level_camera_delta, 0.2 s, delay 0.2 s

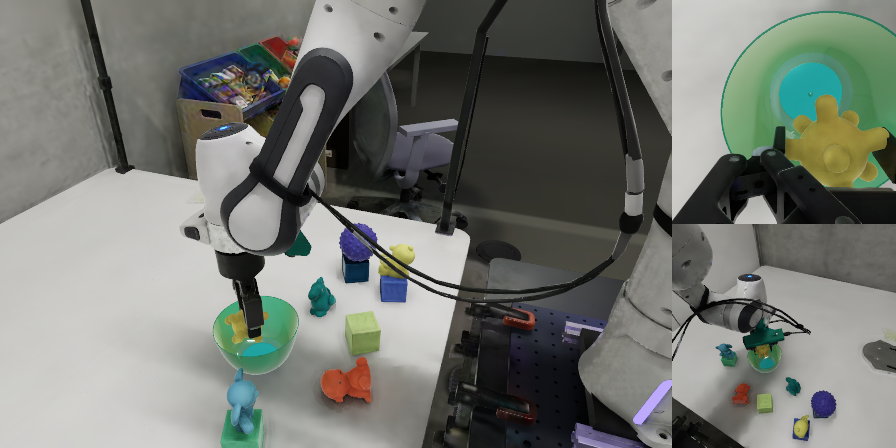R -149 558 593, 2 100 -1, 37 -2 -93, 66. Camera 657, 0 52 85, 100 0 0

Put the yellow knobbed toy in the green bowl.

R496542504501500502460
